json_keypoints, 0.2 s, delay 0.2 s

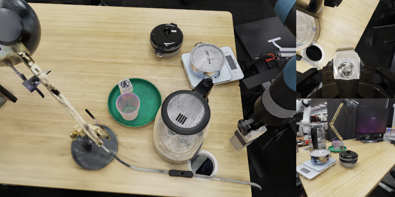R 248 268 152, -1 0 -100, -90 -43 1, 42. Camera 509 521 789, 4 -45 -89, -100 -7 -1
{"arm": {"points": [249.1, 268.2, 271.9, 276.2, 281.5, 151.7, 220.3, 254.7, 152.1]}}

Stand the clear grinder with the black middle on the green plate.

{"arm": {"points": [250.3, 268.1, 307.9, 259.6, 272.8, 187.8, 239.7, 263.4, 187.9]}}
